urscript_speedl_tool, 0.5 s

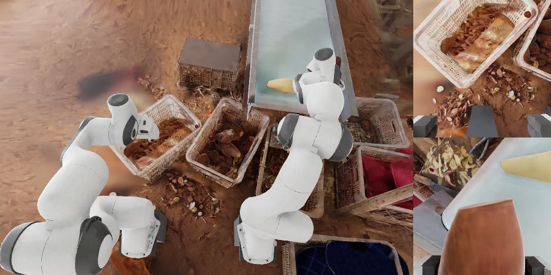R 623 899 787, 48 85 19, -55 13 83, 67. L -300 902 461, -1 100 -3, 100 1 -4, 78. Camera 1535, 1 89 46, 100 -1 0

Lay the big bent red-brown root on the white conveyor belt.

speedl(in_tool([-0.037, 0.023, 0.096, 0.02, -0.07, -0.27]), a=5) # right
rq_move(170) # right
speedl(in_tool([0.000, 0.000, 0.000, 0.00, 0.00, 0.00]), a=5) # left
rq_move(0) # left
